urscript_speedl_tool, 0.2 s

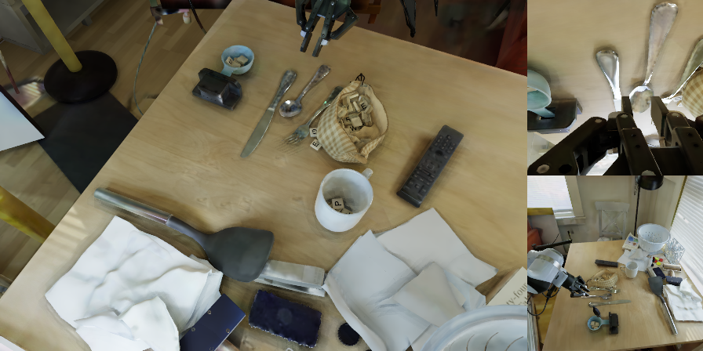R 96 514 572, -34 78 -53, 84 0 -54, 25. Camera 596, 0 88 47, 100 0 0

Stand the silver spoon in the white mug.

speedl(in_tool([0.039, 0.025, 0.034, 0.02, -0.20, 0.03]), a=5)
rq_move(185)
